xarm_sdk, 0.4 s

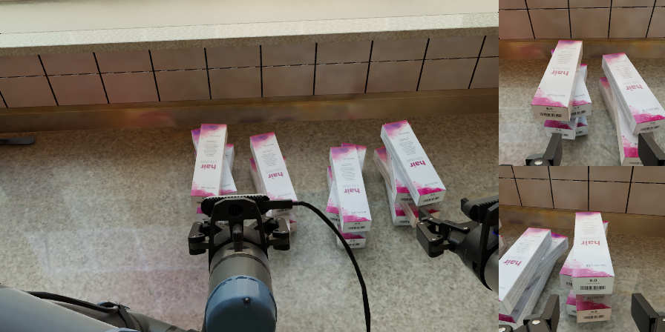R 557 -286 120, 87 19 -46, 21 -98 0, 67. L 549 32 132, 84 2 -54, 2 -100 0, 70. Camera 5 -3 897, 65 2 -76, -2 -100 -4
right.set_servo_cartesian([557.1, -285.8, 119.6, -179.5, -62.9, 11.9])
right.set_gripper_position(647)
left.set_servo_cartesian([548.6, 32.1, 131.8, -179.6, -57.3, 0.8])
left.set_gripper_position(675)

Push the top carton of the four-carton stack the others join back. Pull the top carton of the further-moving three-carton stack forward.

right.set_servo_cartesian([557.1, -285.5, 120.2, -179.4, -62.8, 11.8])
right.set_gripper_position(642)
left.set_servo_cartesian([548.0, -45.4, 94.4, -179.8, -62.9, 10.6])
left.set_gripper_position(637)
